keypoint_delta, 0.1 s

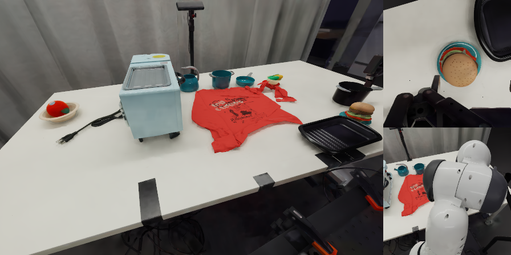R 665 257 526, -5 99 -14, -100 -5 1, 88. Camera 404, -2 62 78, 100 3 0

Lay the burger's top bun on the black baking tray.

R519512513494502502494499506
